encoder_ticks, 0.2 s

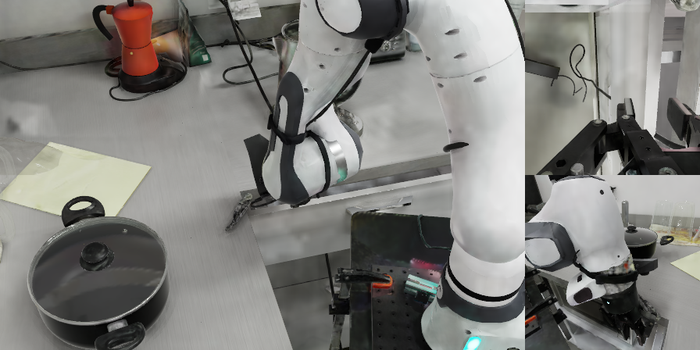R joints -28 29 -12 -150 17 191 106, 311 -344 26, 8 -25 -96, 33 -91 26, 37. Camera 270 659 991, 8 -74 -67, -99 -11 0
1731,2374,1914,346,2240,4223,3251,37

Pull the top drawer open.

1705,2389,1930,376,2226,4210,3245,37
